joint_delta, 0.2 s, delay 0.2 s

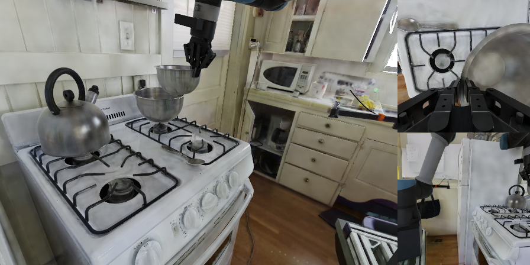R joints -213 -65 79 -113 -88 -101, 665 -255 253, 17 -5 -98, 91 -37 17, 7. Camera 406 381 340, 31 -86 -41, -93 -37 6

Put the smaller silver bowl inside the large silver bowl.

R508542436526495507493
